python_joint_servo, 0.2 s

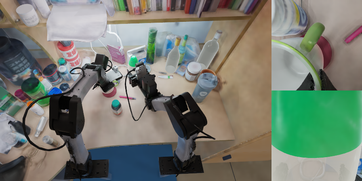R joints 24 107 48 52 0 1, 471 -17 176, 91 41 -11, 41 -91 0, 61. L joints -13 110 86 -49 4 44, 417 126 101, 27 -14 -95, -82 -55 -16, 8. Camera -88 -14 897, 51 -1 -86, -4 -100 -1
right.servo_j([0.428, 1.866, 0.845, 0.915, -0.004, 0.011])
right.gripper.move(0.061)
left.servo_j([-0.218, 1.916, 1.508, -0.857, 0.071, 0.761])
left.gripper.move(0.008)

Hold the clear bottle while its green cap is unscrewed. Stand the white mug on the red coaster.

right.gripper.move(0.040)
left.servo_j([-0.221, 1.936, 1.445, -0.811, 0.079, 0.783])
left.gripper.move(0.000)
